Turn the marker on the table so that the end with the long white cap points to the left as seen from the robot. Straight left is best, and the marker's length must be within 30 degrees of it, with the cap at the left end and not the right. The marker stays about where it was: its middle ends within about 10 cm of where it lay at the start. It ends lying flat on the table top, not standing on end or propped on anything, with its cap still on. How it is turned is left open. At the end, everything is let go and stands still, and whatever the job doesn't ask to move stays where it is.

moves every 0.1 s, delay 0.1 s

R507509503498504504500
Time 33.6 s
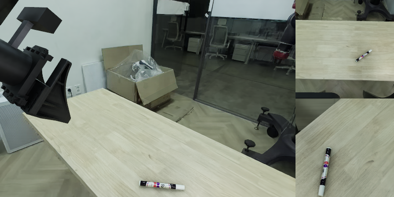C526 R456547325549567556576499435074

R514518506497508507500
R528539512494516514500
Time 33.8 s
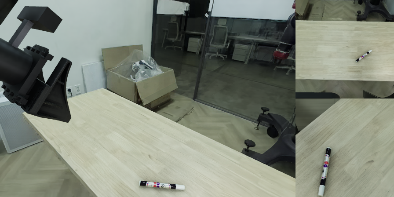C526 R457547326549567555575499434074

R539558513491523520500
R546569515491528522500
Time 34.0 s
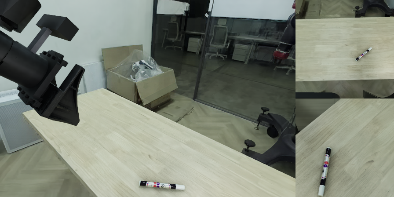C526 R462553328548572550571502429074

R547570516492531521500
R548568516494532518500
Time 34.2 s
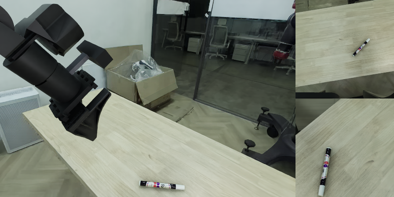C526 R471567332544582536557506418074

R548566517495533515500
R547568515496533513500
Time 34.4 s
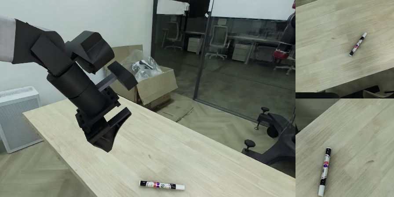C526 R480577336542587527543507410074

R546569514497533511500
R542567512498531509500
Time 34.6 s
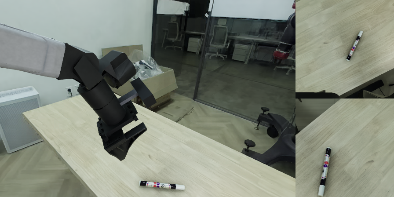C526 R486584339541589522533508406074

R539563510498529507500
R529550506499523505500
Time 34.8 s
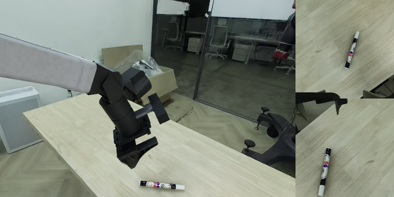C526 R495596343540590514515508402074

R521539503499518503500
R510525498499512502500
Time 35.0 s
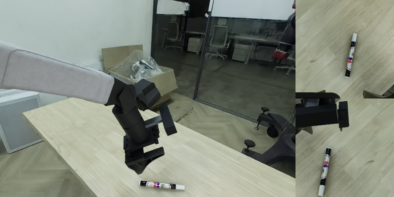C526 R499602344541591511506509401074

R504517496498508502500
R500515494498506503500
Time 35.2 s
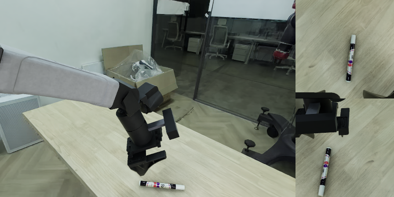C526 R500602345541591510503509400074

R500515494498504503500
R498518493497503503500
